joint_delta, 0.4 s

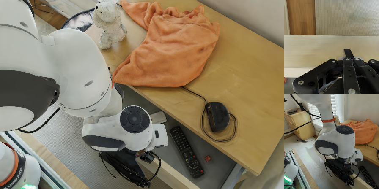R joints -35 23 2 -155 18 179 -55, 303 -230 -64, 1 0 -100, -7 100 -1, 0. Camera 131 -400 912, 33 28 -90, 65 -76 0

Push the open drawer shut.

R520565557570520611552500
